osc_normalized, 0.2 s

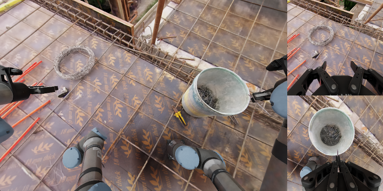R 282 -576 472, 0 -15 -99, 9 -98 15, 3. L 376 397 426, 48 -1 -88, -3 -100 0, 87. Camera 178 -109 886, 30 2 -95, -1 -100 -3

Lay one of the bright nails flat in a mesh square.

[0.019, 0.025, 0.022, -0.007, -0.018, -0.019, 1.00, 0.000, 0.000, 0.000, 0.000, 0.000, 0.000, -1.00]
